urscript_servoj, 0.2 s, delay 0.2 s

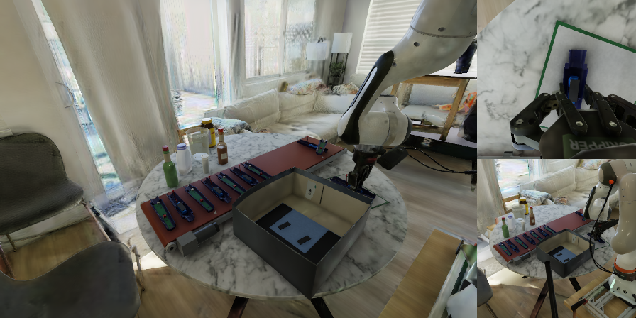R joints -5 18 -23 -144 22 160 -49, 394 -242 19, 1 0 -100, -1 100 0, 37. Camera 118 510 510, 71 -53 -46, -60 -80 -3
servoj([-0.0907, 0.3215, -0.3976, -2.5047, 0.3887, 2.7889, -0.8554])
rq_move(147)

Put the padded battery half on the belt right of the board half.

servoj([0.0552, 0.2242, -0.4771, -2.4298, 0.2253, 2.6288, -0.6267])
rq_move(255)
